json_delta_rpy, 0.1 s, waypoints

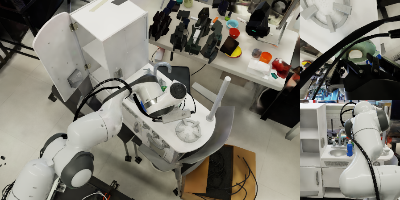R 804 -152 335, 24 26 -93, -73 68 0, 74. Camera 220 -415 1434, 45 27 -85, 51 -86 0

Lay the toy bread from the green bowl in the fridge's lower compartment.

{"arm": {"position": {"x": 3.7, "y": 0.7, "z": -15.5}, "rotation": {"roll": -0.7, "pitch": 0.9, "yaw": 0.5}}}
